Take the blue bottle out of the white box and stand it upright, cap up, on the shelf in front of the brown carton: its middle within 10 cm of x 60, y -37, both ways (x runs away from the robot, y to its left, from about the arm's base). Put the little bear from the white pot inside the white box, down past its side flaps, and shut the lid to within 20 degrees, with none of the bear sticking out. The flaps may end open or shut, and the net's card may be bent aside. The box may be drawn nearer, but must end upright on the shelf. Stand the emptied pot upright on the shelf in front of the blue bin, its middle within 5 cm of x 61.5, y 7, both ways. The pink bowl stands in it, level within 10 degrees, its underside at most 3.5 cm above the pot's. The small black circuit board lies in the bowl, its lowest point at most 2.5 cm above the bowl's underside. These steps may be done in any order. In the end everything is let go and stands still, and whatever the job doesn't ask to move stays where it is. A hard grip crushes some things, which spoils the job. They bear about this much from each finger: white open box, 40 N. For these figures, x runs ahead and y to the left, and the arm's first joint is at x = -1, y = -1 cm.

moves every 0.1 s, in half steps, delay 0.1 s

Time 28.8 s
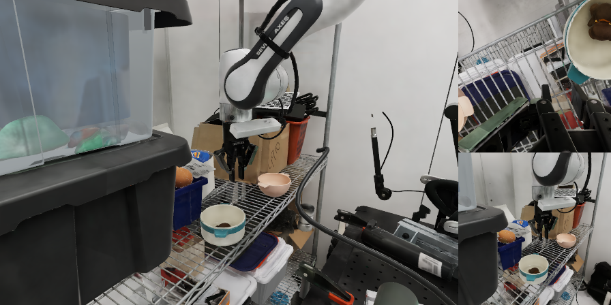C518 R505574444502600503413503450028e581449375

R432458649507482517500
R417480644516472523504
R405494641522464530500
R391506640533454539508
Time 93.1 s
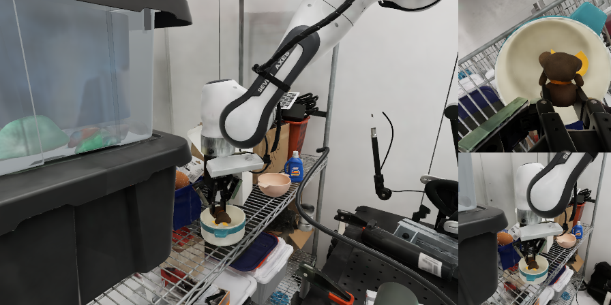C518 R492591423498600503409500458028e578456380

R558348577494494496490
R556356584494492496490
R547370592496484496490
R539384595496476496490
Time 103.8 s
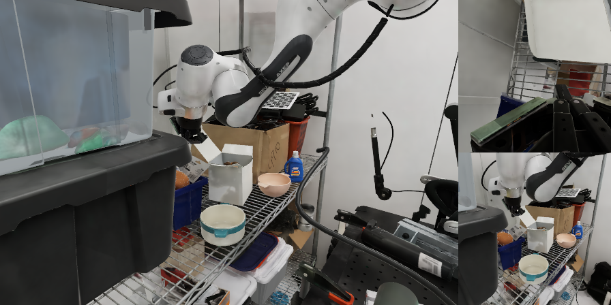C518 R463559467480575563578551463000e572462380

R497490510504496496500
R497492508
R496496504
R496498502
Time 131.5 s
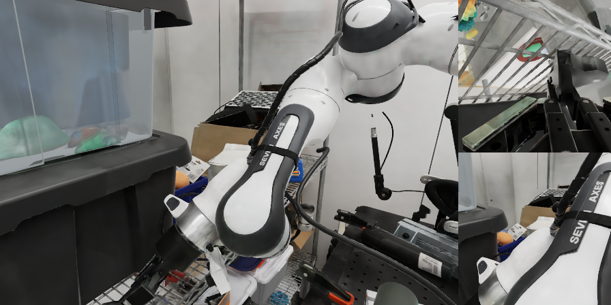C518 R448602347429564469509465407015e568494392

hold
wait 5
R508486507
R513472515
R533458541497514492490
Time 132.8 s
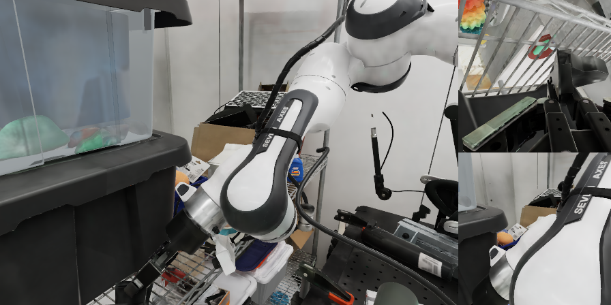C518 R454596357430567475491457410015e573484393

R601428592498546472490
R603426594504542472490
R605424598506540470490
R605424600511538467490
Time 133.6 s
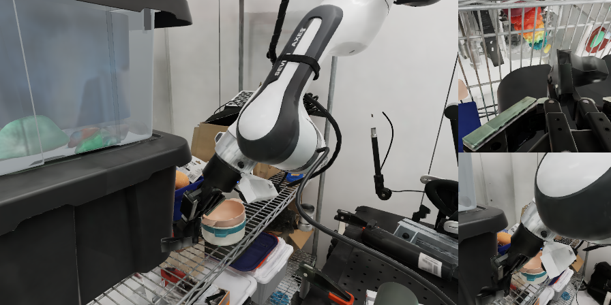C518 R475579384443582498454467418015e585450380

R593472649532478498490
R592488655536466503490
R587496653536460505490
R566496629530462506490
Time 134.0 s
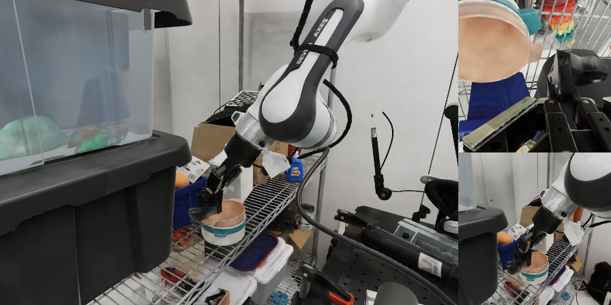C518 R489575408443582505465481408015e596446384

R548496606525466508490
R523494572519474508490
R506494549514480507490
R492492525510486505490
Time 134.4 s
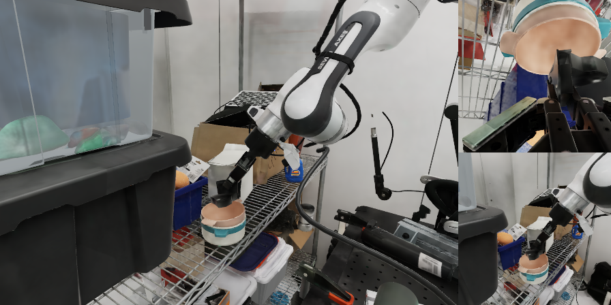C518 R497575422440580506477490403015e607449392

R487492511506490504490
R485492507506494502490
R489492507504494502490
R491494509
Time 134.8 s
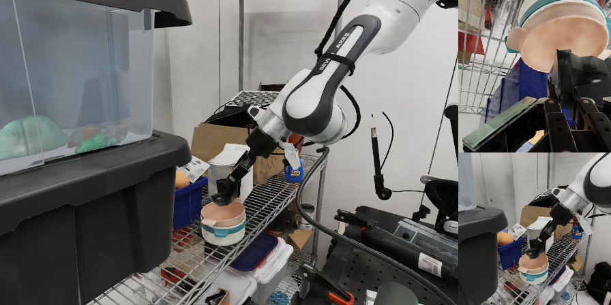C518 R496575422439579505480491402015e609451394

R493494510
R495496510
R498498506
hold
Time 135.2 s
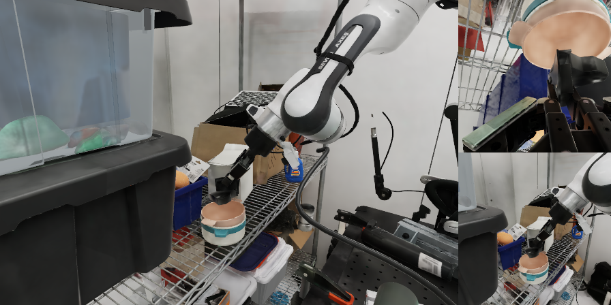C518 R495574424439579505482492402015e609451394

hold
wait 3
R498514500
R496528502
R496546502
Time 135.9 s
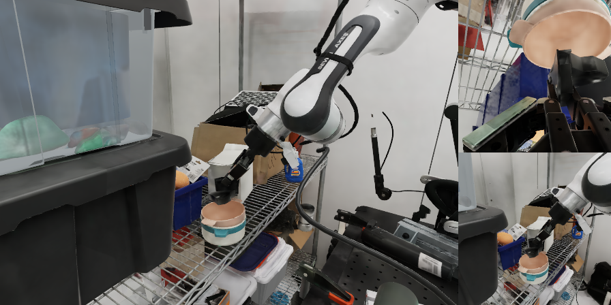C518 R495575423439579504483492402015e609452395

R496558504
R496562506
R494560506
R493556508506504502490
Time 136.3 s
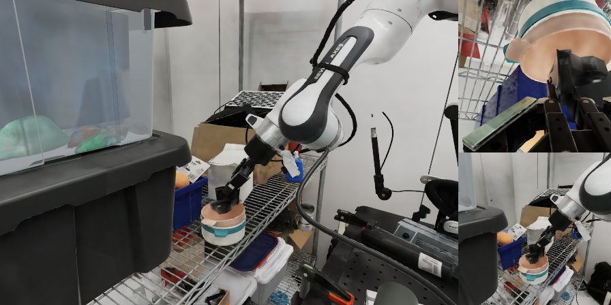C518 R496583422439580502483490402015e607456398

R495554508506504502490
R495546508506504502490
R497540508506502502490
R497526510506502502490
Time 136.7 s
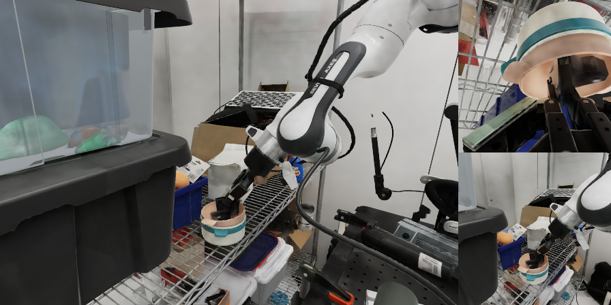C518 R496590422439579502483490402015e605461401

R497514510506502500490
R497508510506502500490
R497504510506502500490
R497504508506502500514
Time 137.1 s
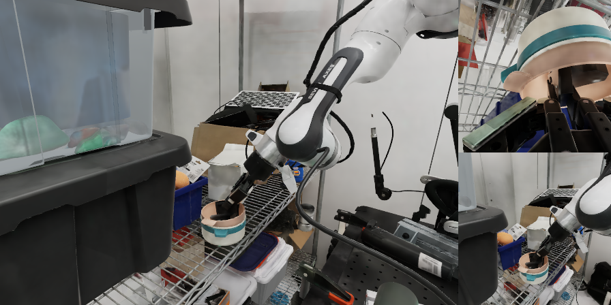C518 R495591422439579502483490402015e604463402

R500504506506502500511
R500504504506502500511
R500502502504502500505
hold
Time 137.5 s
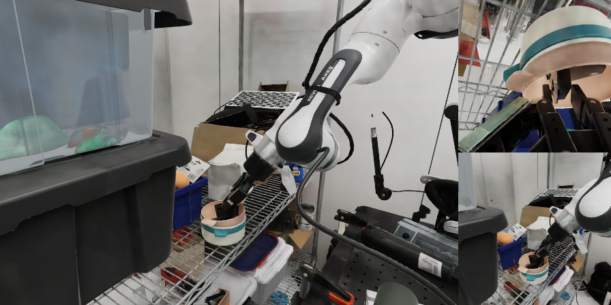C518 R495592423439579505483492402027e603463401

hold
R502498502
R502498502
hold
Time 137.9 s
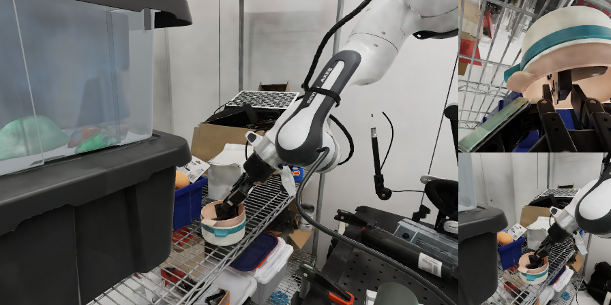C518 R495592423439579505483493402027e602463401

hold
hold
hold
hold
hold
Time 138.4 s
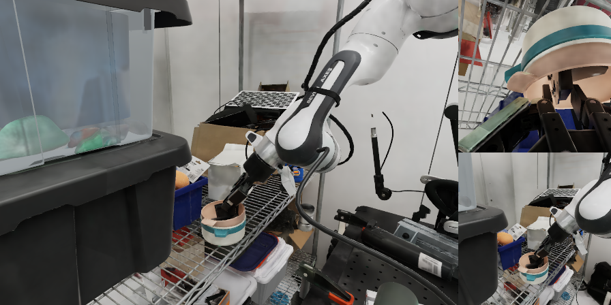C518 R495592423439579505482493402027e603463401

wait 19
R500480498
R500460498
R506426494498504498500
R513398493498508496500
R545388493497528482515
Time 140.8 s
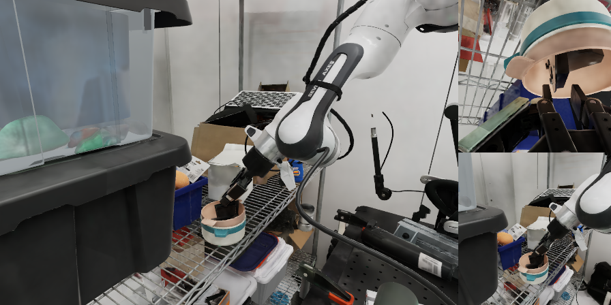C518 R494584423439579506481492402027e602456395

R573386492496548468515
R589402489497556458527
R575404488501550464518
R563412489502544472514
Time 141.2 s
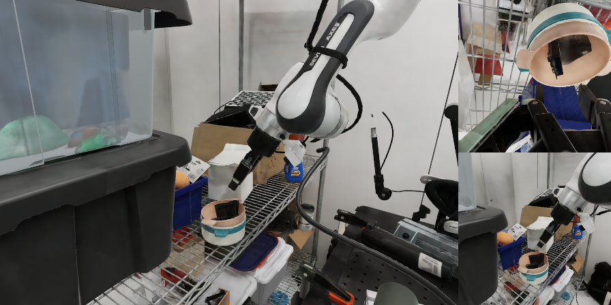C518 R504573423456589515459495409046e600440376

R559418490500544476509
R569434491496548474512
R559456494496540478511
R567452493496546474509
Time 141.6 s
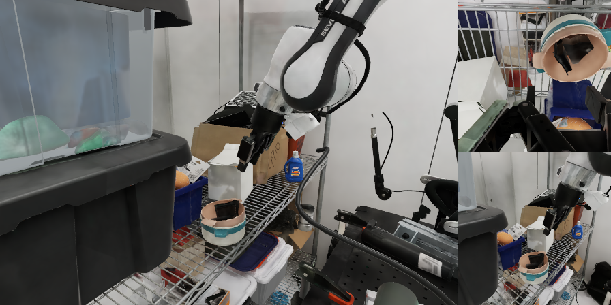C518 R512560422472593523439501420066e599429355

R559462492496540476500
R548466496498532478500
R524480498499518486500
R508494501501508492500
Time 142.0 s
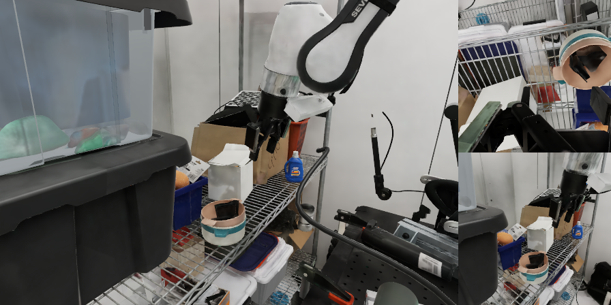C518 R521554420486596525426507434066e605426348

R498506504
R494512504
R494514504
R494514504
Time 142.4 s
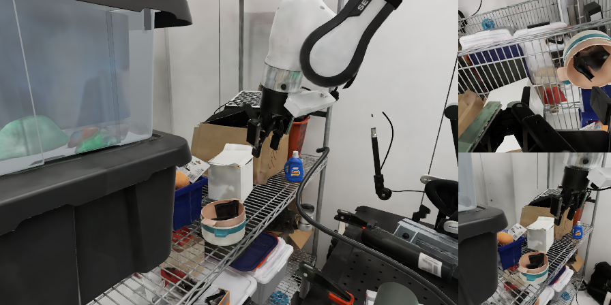C518 R522553420487596526424507435066e607425348

R492512503
R492512505
R493508508
R495504508
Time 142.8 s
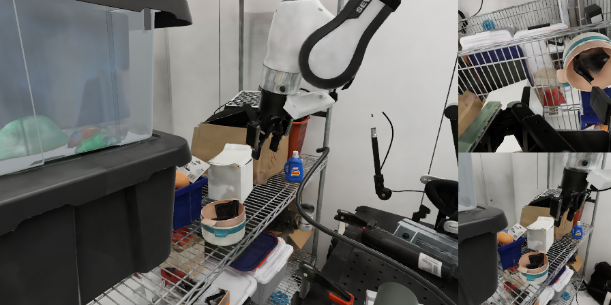C518 R521554420488596526425508435066e606425348

R498502506
hold
hold
hold
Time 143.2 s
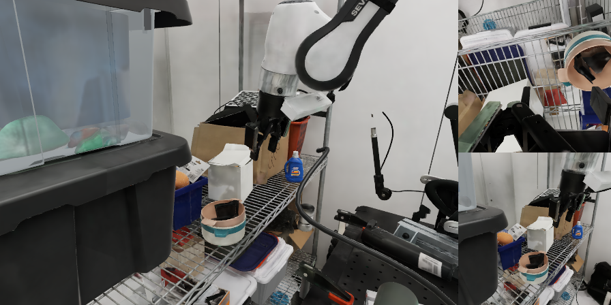C518 R520555421489596526425509435066e605426349

hold
hold
hold
hold
hold
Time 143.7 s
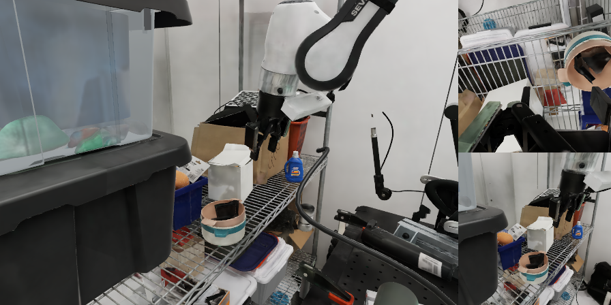C518 R520555421489596526425509434066e605426349

hold
hold
hold
hold
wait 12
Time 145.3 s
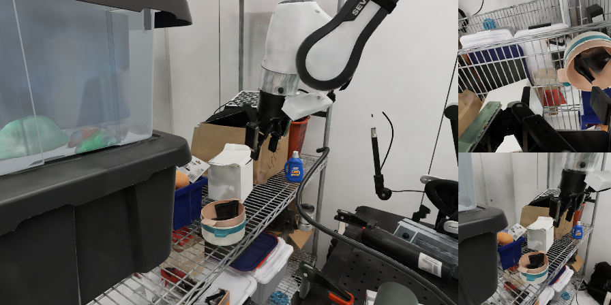C518 R521555421488596526425509434066e605426348

done
